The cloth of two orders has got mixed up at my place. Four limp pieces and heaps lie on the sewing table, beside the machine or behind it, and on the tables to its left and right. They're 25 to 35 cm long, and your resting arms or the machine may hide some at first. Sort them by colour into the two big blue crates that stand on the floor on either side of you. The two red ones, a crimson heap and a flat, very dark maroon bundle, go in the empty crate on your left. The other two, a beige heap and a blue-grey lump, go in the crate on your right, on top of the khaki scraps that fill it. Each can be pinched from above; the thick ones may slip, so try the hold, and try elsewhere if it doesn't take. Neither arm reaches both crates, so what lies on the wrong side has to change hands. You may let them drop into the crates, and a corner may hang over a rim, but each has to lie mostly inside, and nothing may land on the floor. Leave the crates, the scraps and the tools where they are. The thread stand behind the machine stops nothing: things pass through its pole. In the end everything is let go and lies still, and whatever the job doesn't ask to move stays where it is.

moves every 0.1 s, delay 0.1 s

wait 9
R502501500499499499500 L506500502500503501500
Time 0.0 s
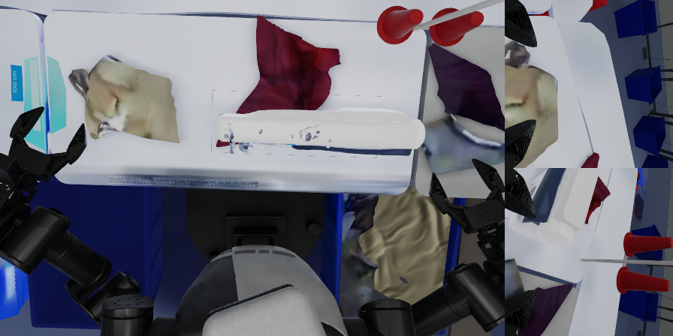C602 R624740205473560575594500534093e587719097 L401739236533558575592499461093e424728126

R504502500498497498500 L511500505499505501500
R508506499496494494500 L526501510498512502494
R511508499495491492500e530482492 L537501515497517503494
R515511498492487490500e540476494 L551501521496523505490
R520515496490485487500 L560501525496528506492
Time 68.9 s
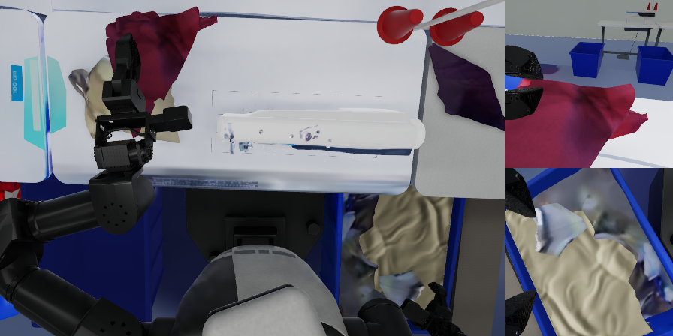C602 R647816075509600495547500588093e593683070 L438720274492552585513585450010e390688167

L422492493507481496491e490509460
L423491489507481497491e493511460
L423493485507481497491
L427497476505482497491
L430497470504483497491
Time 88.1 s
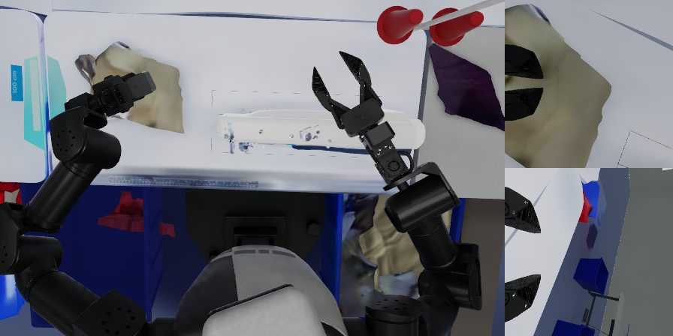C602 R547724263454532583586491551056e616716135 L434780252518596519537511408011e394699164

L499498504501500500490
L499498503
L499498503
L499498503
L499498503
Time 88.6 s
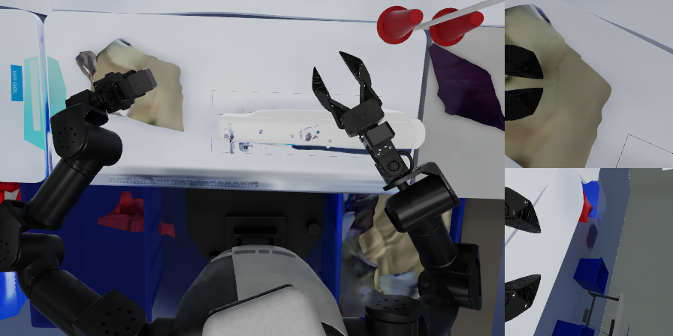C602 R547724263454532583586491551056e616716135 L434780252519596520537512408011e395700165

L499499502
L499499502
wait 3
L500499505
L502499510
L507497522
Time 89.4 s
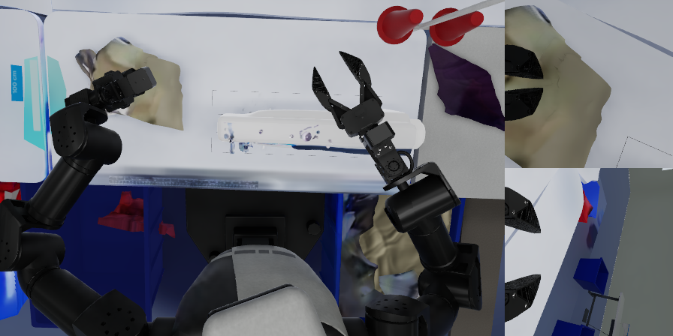C602 R547724263454532583586491551056e616716135 L434779254518596520537512408011e397700167

L512496531
L516495537501500500490
L517495538502500501490
L525495535
L531495531
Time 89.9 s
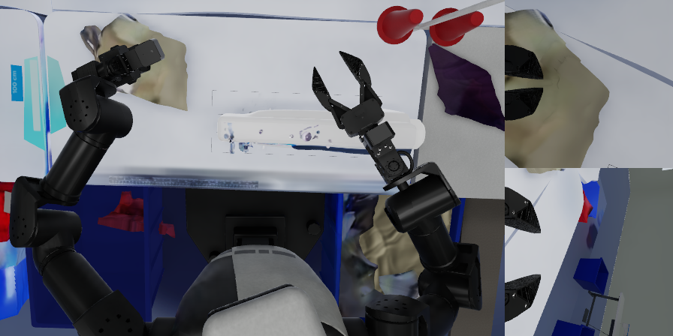C602 R547724263454532583586491551056e616716135 L440778271517596522538514408010e407702179

L541496522501502499490
L546497515
L551499507
L553499503
L553499500500502498491
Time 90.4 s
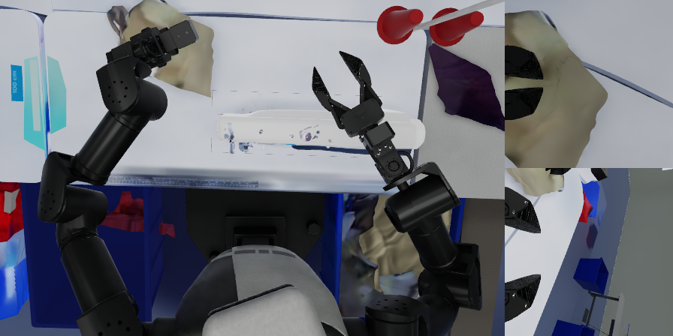C602 R547724263454532583586491551056e616716135 L462777278517596523537515408010e421704189

L553499500
L551499500
L552499500501502499491
L553499500e536505507
L552499499
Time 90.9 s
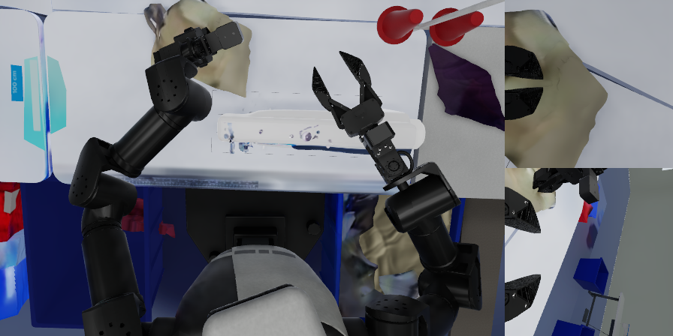C602 R547724263454532583586491551056e616716135 L486777278518595524536516408009e437706194

L553499498
L552499500501502499491
L548499500
L543499499
L530498499
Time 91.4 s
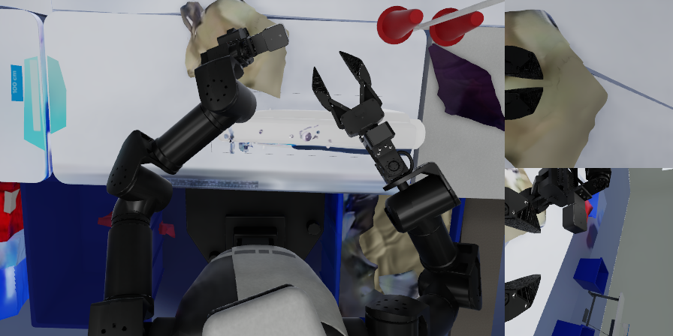C602 R547724263454532583586491551056e616716135 L509778278520595524535516408009e454706196

L520498499
L509499500
L505499500e499496503
L502498500e496497503
L501497500
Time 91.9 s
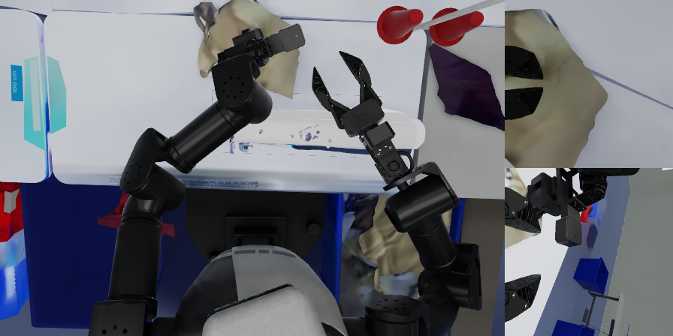C602 R547724263454532583586491551056e616716135 L514778277520595524535516407009e459705197

hold
hold
hold
hold
hold
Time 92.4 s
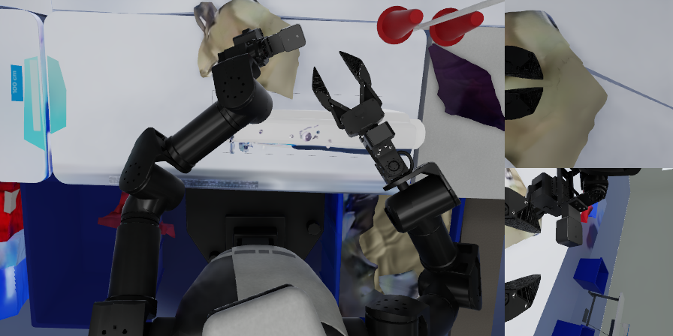C602 R547724263454532583586491551056e616716135 L514777277520595524534516407009e459704198

hold
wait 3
L500502500
L500504500
L500503500500500499540
L500502500500500499540
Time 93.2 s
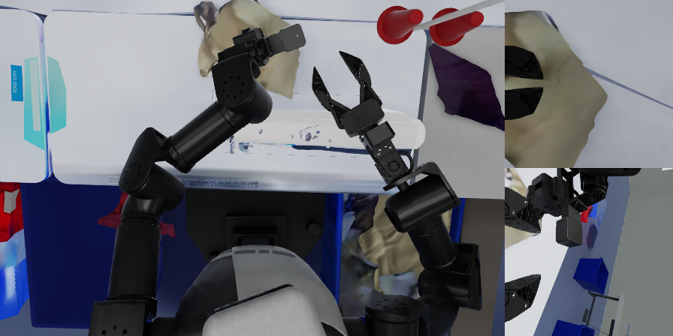C602 R547724263454532583586491551056e616716135 L515778278521595524534516407015e459704198

L500502499500500500535
L499502499500500500516
L499502499500500500506
hold
hold
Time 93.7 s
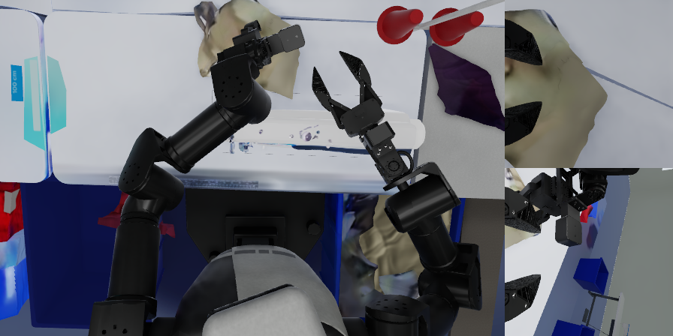C602 R547724263454532583586491551056e616716135 L515778277521595524534516407050e458705197

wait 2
L498495500500499499500
L496491499500499498500
L491480497501499495513
L487472495502499492513
L479461494503499489524e453503493
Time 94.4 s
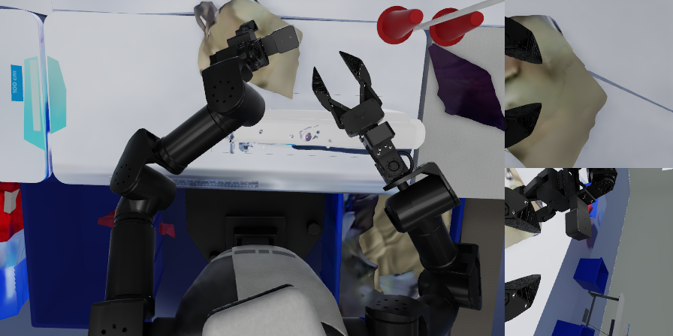C602 R547724263454532583586491551056e616716136 L511771277527593526536515408060e449706196

L473454491503499488518e448502490
R498502501499499497500 L461452495505498488518
R495505502499497495500 L457456493504498486511
R490508506498493490500 L450461493503498486508
R487515508497491485500 L447463495504498486500
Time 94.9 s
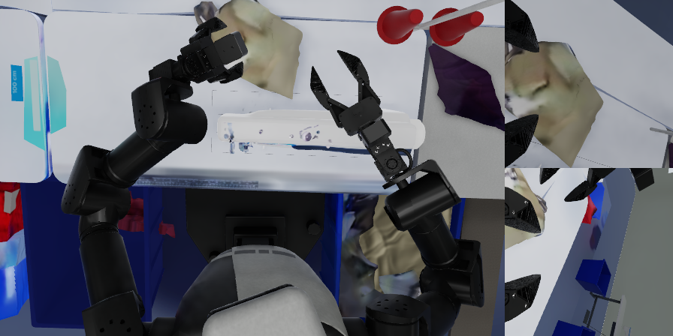C602 R545727263453538579582487555056e617713143 L493749272547583531541510409084e425708187

R482517513497487480500 L445466495504498486500
R477522514496484476500 L443467495503498487500
R476523515496484474500 L442467495503498488500
R474524513495483474500 L443467496503498488500
R473526512496479478500 L444468496503498488505
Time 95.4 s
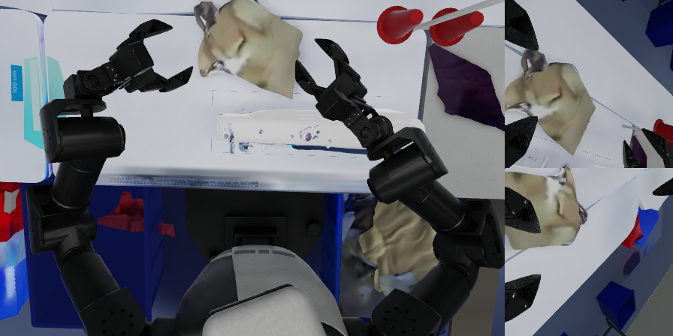C602 R535740269456565562554464576056e617704169 L467731270565567536544505410085e408709172

R473528511496475481500 L445470496503497488505e487501478
R478534508495476481500 L454476497502497490505e493502484
R478534507495476482500 L464480497502498491500
R481529506496479485500 L476487498501499494500
R487525506497484487500 L483492499500499497500
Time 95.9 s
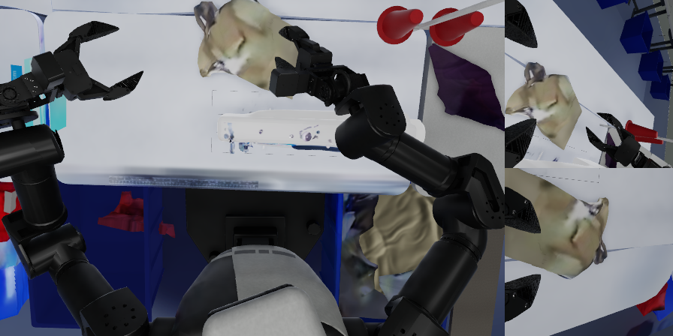C602 R521755273457583536504462592056e609692190 L446719268574554540547501412091e402709164

R491516504498490491500 L494496499
R494510502499494494500 L498499500
R498505502500497497500
R500502500
hold
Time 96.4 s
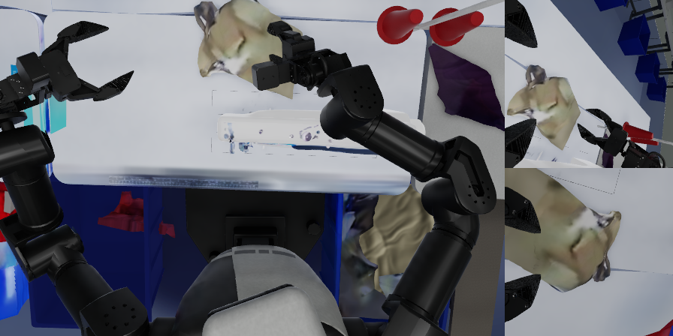C602 R518760274461587530491464593056e601689197 L444718268574553540547501412091e401708163

hold
R500504500498499499500
R499507501497498498500
R496513503495496495500
R495519504493495492500
R494522505492494491500
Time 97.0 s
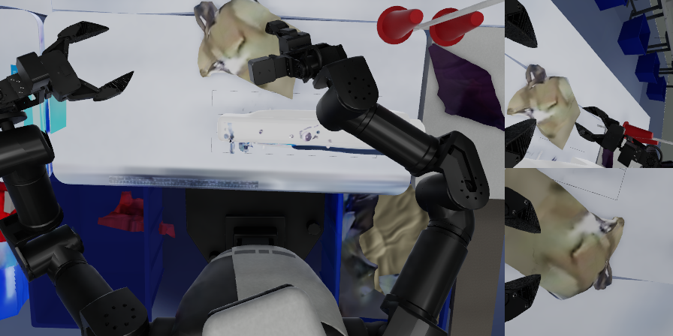C602 R517765274466592521483472595056e595688200 L445718268575553540547500412091e401708163

R494524506491493490500
R497520506494495492500
R498514505497498495500
R499516503498499498500
R496518502
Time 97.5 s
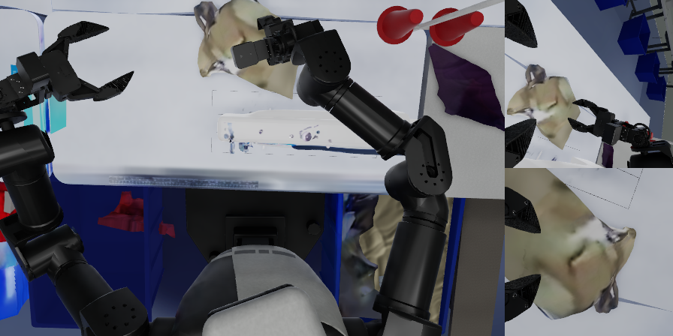C602 R514774277474596509473484595056e581688205 L445718268575553540547500412091e401708163

R498517500
R498514499
R499507500500500500460
R500503499500501500460
R500502499500500500460
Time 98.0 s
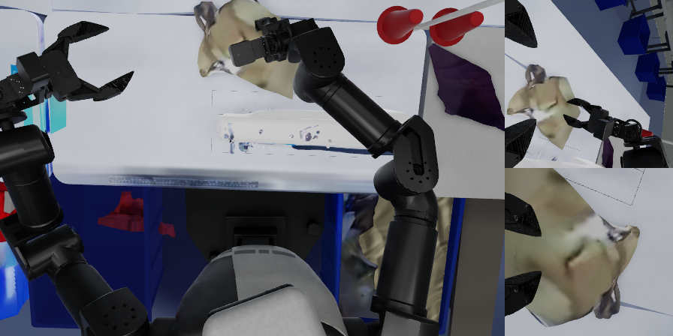C602 R513779277474596509473484595028e577689205 L445718268575553540547500412091e401708163

R499502499500500500472
R500502500500500500484
R500501500500500500490
R501501500500500500490
R500501500500500500490
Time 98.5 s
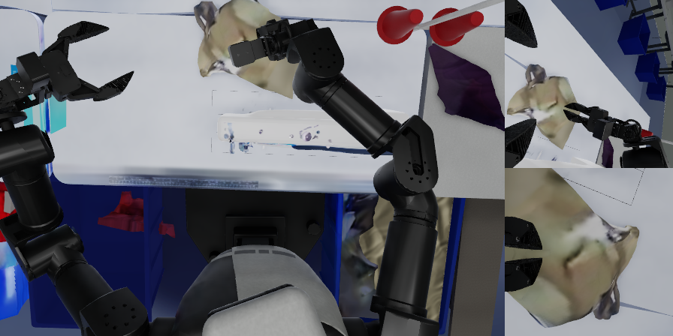C602 R513779277474596509473484595010e577689205 L445718268575553540547500412091e401708163

hold
hold
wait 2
R500495500
R501490500501501500490
R501476501503501501490
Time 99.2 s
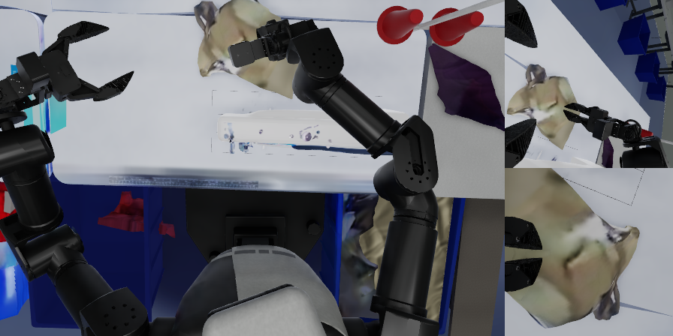C602 R513778276475596509474484595010e579689205 L445718268575553540547500412091e401708163

R500466501505501502490
R501461502505500502490
R500458502505500502490
R501462504506501503490
R500467503507500504490
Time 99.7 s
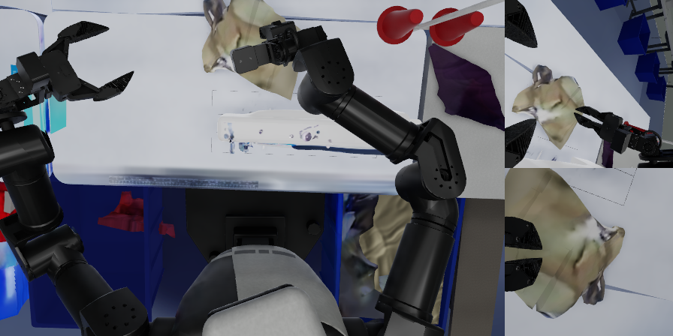C602 R515762276472595517476476594010e590685203 L445718268575553540547500412091e401708163

R503462503513502506490
R504452504518503509491
R505445501519503511491e539508477
R506443500520503511491e535510475
R504448499518503510491
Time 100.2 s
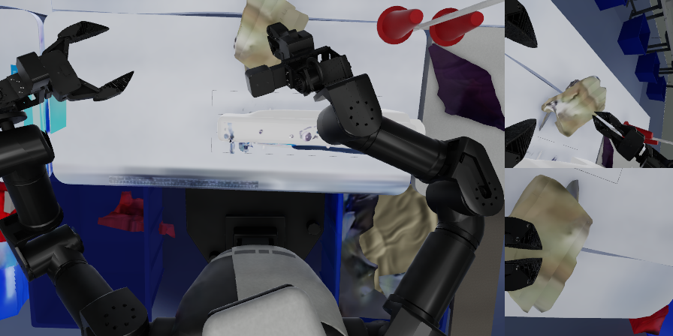C602 R518741278463581545488447584010e604686196 L445718268575553540547500412091e401708163

R502454499515502508491
R501468500510501506491
R501477501507501504491
R501487502504501502491
R500491502
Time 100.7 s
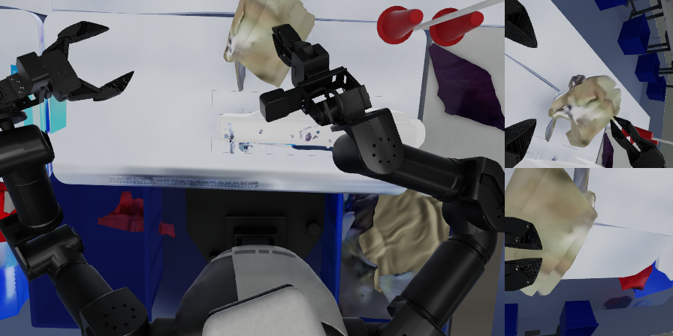C602 R519728277458570558495435576010e612687190 L445718268575553540547500412091e401708163

R500493502
R499493502
R498493502
R498493502
R499494502
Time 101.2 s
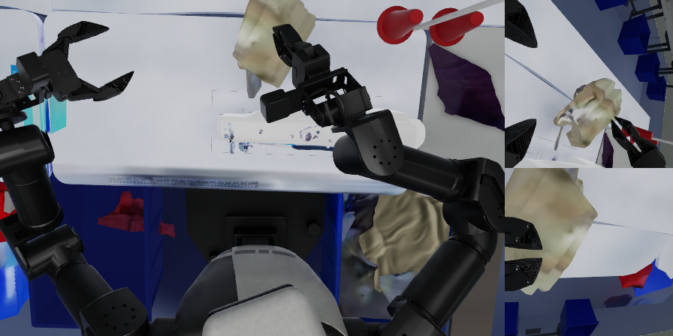C602 R519728277458570558495434575010e612687190 L445718268575553540547500412091e401708163

R500496502
R500497502
R500498501
hold
hold
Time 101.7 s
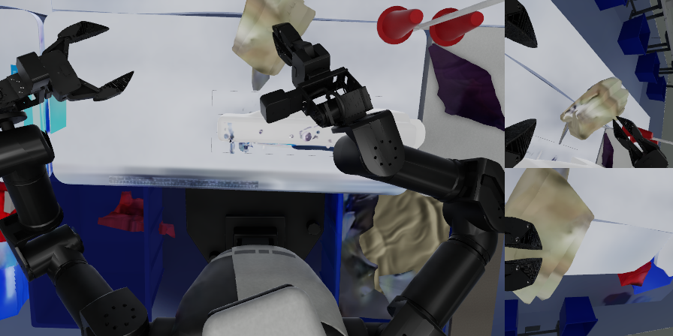C602 R519726278458569559495433575010e612687190 L445718268575553540547500412091e401708163

hold
hold
hold
hold
hold
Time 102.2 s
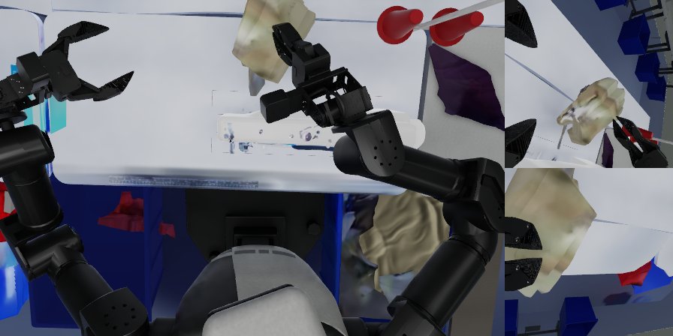C602 R519727278458569559495433575010e612687190 L445718268575553540547500412091e401708163

hold
hold
hold
hold
hold
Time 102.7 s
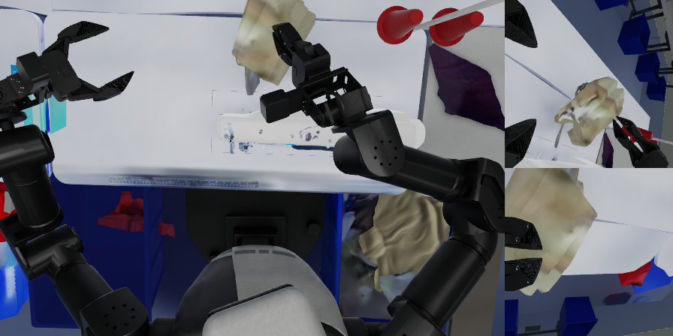C602 R519726278458569559495433575010e612687190 L445718268575553540547500412091e401708163

hold
hold
hold
hold
hold
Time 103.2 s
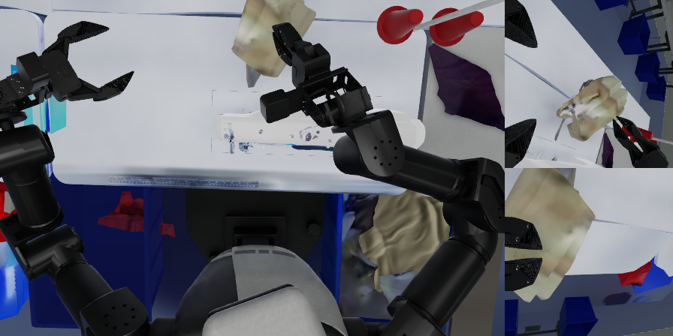C602 R519726278458569559495433575010e612687190 L445718268575553540547500412091e401708163

hold
hold
hold
hold
hold
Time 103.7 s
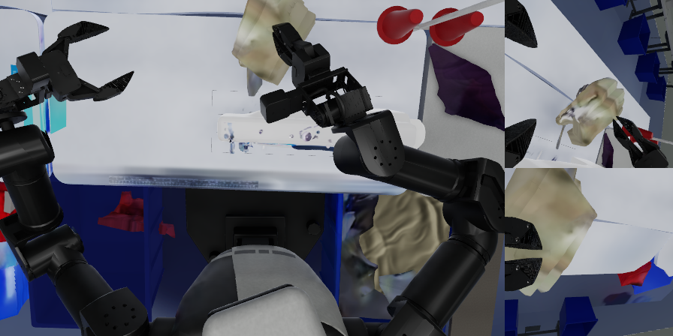C602 R519726278458569559495433575010e612687190 L445718268575553540547500412091e401708163

hold
hold
hold
hold
hold
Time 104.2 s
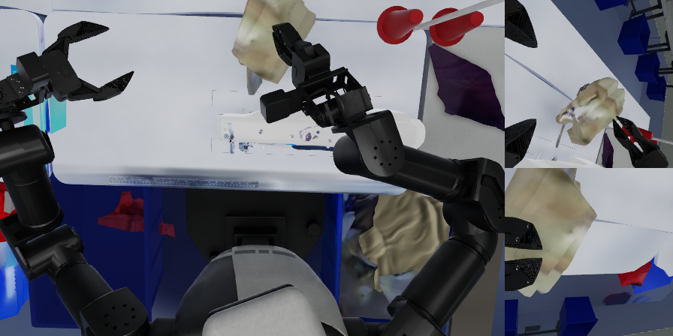C602 R519726278458569559495433575010e612687190 L445718268575553540547500412091e401708163

hold
hold
hold
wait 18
Re496513496
Re491527491
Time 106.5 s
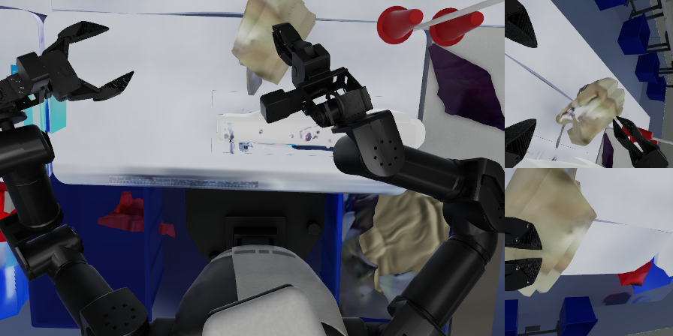C602 R520726278458569559495433574009e611690189 L445718268575553540547500412091e401708163

R498502500e487533489
R500502499e485534487
R502502499e482536485
R503503498e478538483
R505505499e475538482
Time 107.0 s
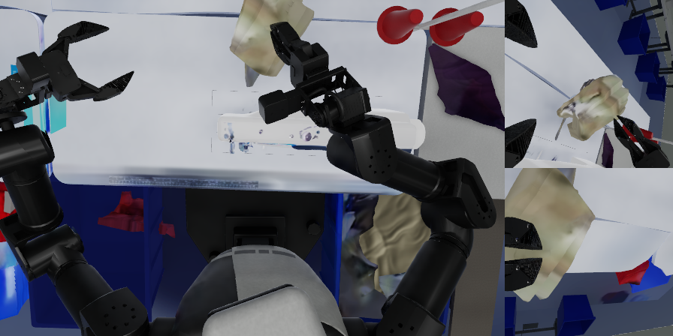C602 R518725278456568559494433574009e606701185 L445718268575553540547500412091e401708163

R506505499e475535482
R508506499
R508505500
R507503500
R503502500
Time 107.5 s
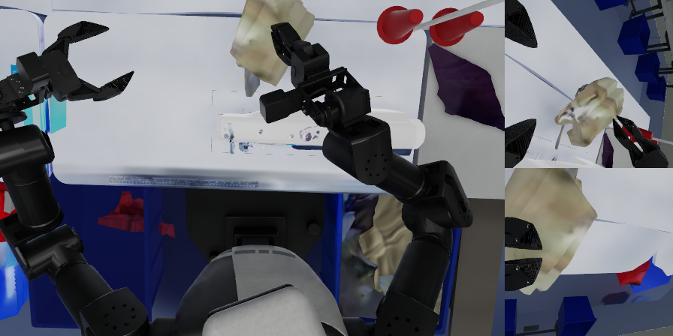C602 R519726278457568559495433574009e600709182 L445718268575553540547500412091e401708163

R502502500
hold
hold
hold
R503495499501500501491
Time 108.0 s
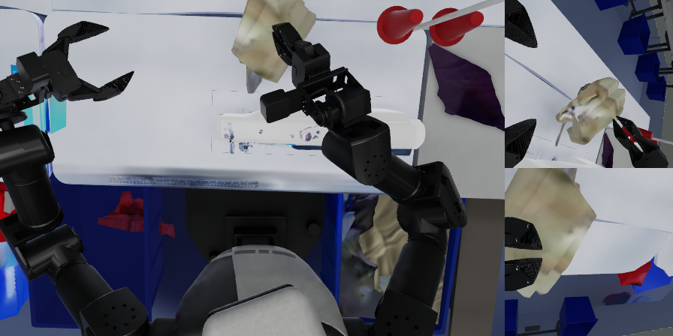C602 R519727278457569559495434575009e600711180 L445718268575553540547500412091e401708163

R506489499503500501491
R513475497506502503491
R519465496509503505491
R526452494513503508491
R531446492514504509491
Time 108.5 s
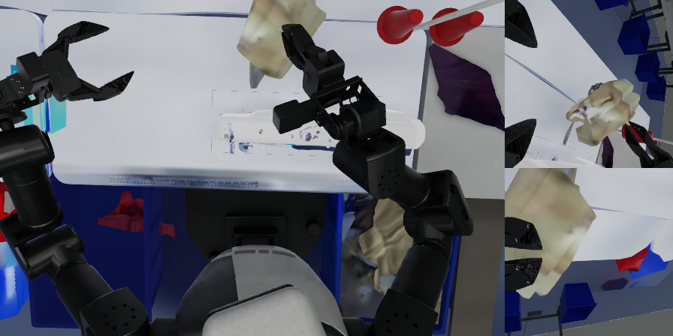C602 R526713276454558568503425566009e606711174 L445718268575553540547500412091e401708163

R541447490515505509491
R546453488515505509491
R559466485508505505491
R567473483502504502491
R575481485501504500491
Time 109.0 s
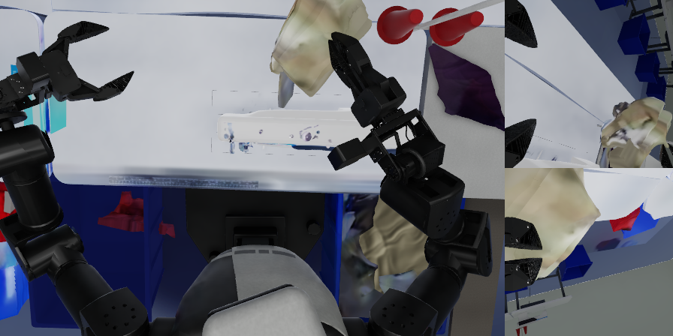C602 R551691269453539579516415551009e617711155 L445718268575553540547500412091e401708163

R577488484501505500491
R579495484500505500491
R579496484500505500491
R579496483499505501491
R578496482499505501491
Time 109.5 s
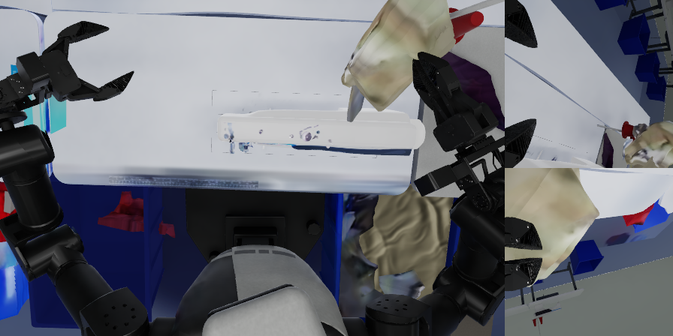C602 R588687259457538582518415549009e622710135 L445718268575553540547500412091e401708163

R576499478500505501491
R574503474500505502491
R571509468497508501491
R568512464496510501491
R561516460496509500491
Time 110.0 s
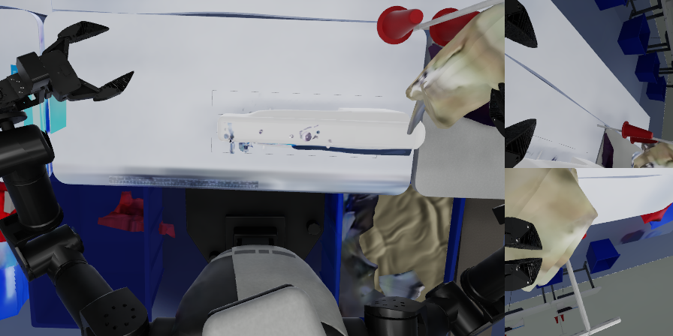C602 R623689244466541585524416550009e618712124 L445718268575553540547500412091e401708163

R559520457495510500491
R558521455495510501491
R557521454496509501491
R554522452496510501491
R551523450496510501491
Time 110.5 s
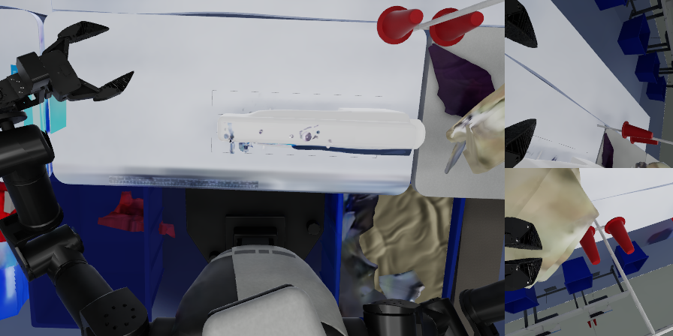C602 R652701220481548585532421552009e614712114 L445718268575553540547500412091e401708163

R543524445495509500491
R537525440494510501491e491492468
R526526436493509502491e486489461
R518528432491508502491
R509528430491508502491
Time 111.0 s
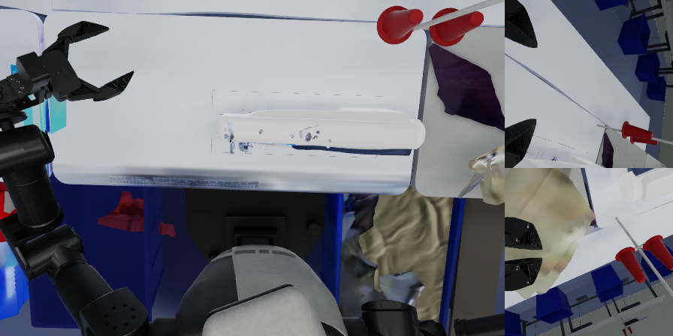C602 R668715189494559581541428556009e607709099 L445718268575553540547500412091e401708163

R504526430492508502491
R502526431492508502491e474482459
R503526431492508502491e476476459
R499533430491508502491
R496537434491509502491
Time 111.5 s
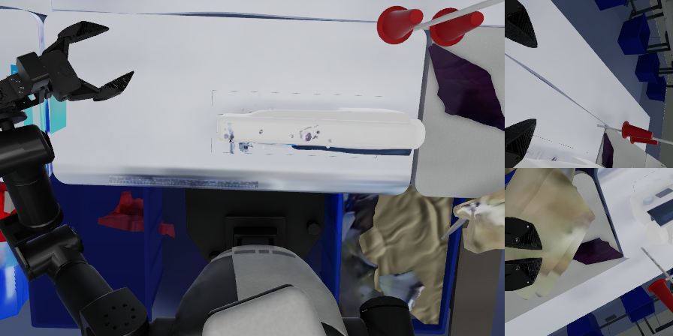C602 R669730154503570571551438559009e594704084 L445718268575553540547500412091e401708163

R491545442491507503491
R486549448491505503491e479490484
R480557457490504504491e480493488
R476561462489503505491
R474562470491503505491
